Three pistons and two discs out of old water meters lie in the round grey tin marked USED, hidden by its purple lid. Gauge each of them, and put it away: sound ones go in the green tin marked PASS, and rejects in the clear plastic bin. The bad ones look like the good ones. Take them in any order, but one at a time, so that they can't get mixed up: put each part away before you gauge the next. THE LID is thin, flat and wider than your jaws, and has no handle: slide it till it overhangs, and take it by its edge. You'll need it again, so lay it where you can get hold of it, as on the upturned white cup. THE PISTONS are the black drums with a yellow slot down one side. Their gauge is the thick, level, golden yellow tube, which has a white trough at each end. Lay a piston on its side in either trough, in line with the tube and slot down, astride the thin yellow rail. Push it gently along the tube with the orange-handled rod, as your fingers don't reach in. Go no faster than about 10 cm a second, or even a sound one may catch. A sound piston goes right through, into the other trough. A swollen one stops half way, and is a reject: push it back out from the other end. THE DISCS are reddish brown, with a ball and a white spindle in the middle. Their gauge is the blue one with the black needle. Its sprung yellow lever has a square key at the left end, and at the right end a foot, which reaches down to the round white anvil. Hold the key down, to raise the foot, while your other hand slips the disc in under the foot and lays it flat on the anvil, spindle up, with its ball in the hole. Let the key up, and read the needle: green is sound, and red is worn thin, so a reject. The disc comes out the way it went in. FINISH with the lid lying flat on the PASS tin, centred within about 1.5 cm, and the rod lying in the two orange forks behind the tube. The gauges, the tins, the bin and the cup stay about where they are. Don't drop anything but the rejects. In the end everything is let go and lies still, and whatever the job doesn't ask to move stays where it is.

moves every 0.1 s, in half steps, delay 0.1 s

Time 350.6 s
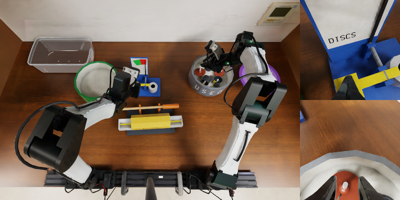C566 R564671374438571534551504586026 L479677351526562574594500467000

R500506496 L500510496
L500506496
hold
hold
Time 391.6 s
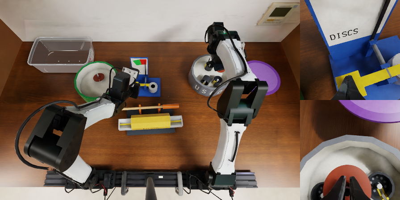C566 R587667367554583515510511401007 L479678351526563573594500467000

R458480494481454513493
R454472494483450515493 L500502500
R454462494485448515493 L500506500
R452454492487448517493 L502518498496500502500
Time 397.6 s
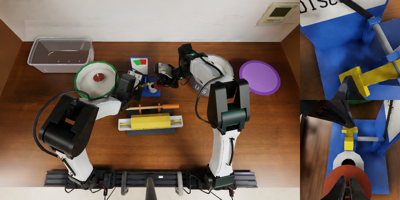C566 R507678350429571501501500600007 L482689351524570567594501465000

hold
hold
R492502500502502492493
R482504501501504484493
R472504501501504484493
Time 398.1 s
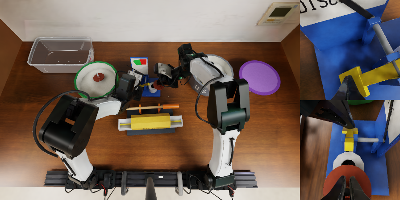C566 R506678350429571500500500600007 L482689351524570567594501465000

R472502503499506488493
R484498511500506492493
R493498512502508494493
R493500514502506494493
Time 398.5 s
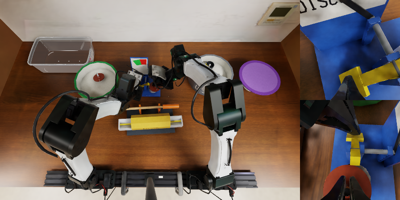C566 R502680348432574499499500600007 L482689351524570567594501465000

R488500511502506494493
R490500508500504494493
R493504512502504496493
R495510514504504496493
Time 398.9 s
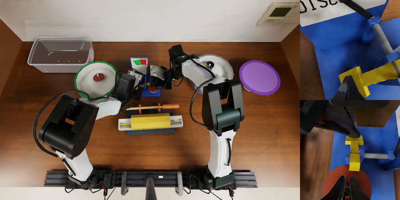C566 R500680348433574500499500600007 L482689351524570567594501465000

R497510514502506496493
R498506508500506496493
R500502506500506494493
R502502506500504494493
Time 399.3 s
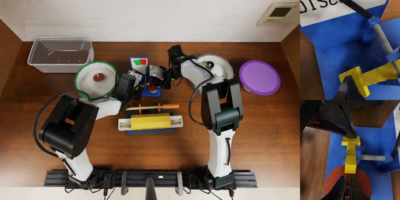C566 R499681349432574501499498600007 L482689351524570567594501465000

R502502504500504496493
R502502506500504496493
R502500504
R500500504
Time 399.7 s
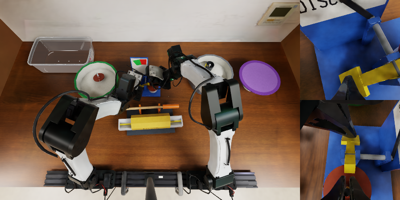C566 R499681350433575501500498600007 L482689351524570567594501465000

hold
hold
hold
hold
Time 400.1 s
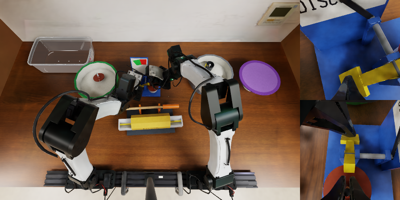C566 R499682350434575502501499600007 L482689351524570567594501465000

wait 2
R500498504500500500515
R500498502500500500515
R500498502500500500512 L500498498
R500494502 L498496498
R500494502 L494486498504498498500
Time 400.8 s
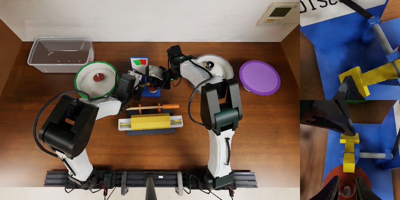C566 R499682350435576502501499600020 L482689351524570567594501465000

R500494502 L488476499506498498500
L484466499508496498500
L482454501510496496500
L484458505510496496500
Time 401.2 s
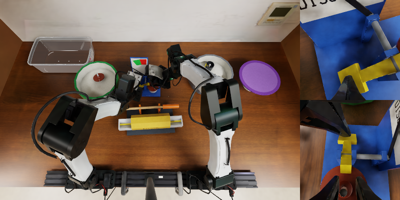C566 R499681351434575503501497600020 L481688350525570567594500465000

L486456507510496496500
L486460505510496498500
L484460505510494498500
L484464505510494498500
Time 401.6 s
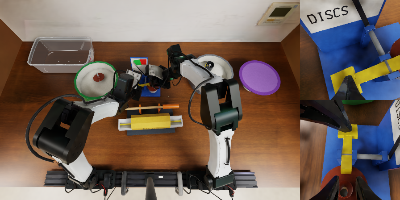C566 R499681350434575502501498600020 L481684350526568569594499465000

L484466505510494500500
L484466505510494500500
L484464505510494500500
L484466505510494500500
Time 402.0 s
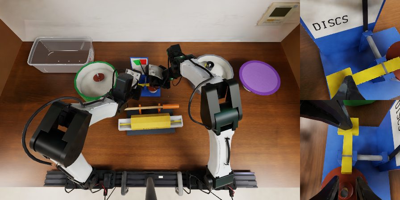C566 R499681350434575502501498600020 L481682350527566570594499465000

L484470505508494500500
L482474507508494500500
L482472507508494500500
L482474507508494500500
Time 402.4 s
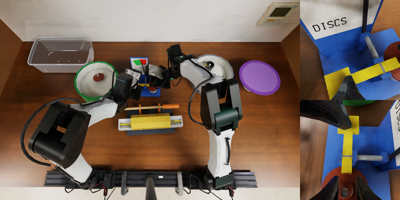C566 R499681350434575502501498600020 L482681349528566570593498464000

L480474507508492502500
L484474509508494502500
L486482509506494502500
L488492507504496502500
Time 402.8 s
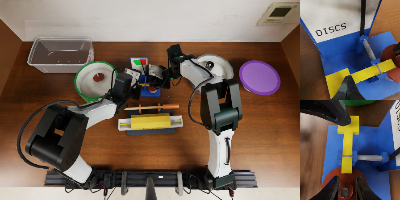C566 R499681350434575502501498600020 L482679349529564571593498464000

L488498505
L490500504
L496498504
L498496504
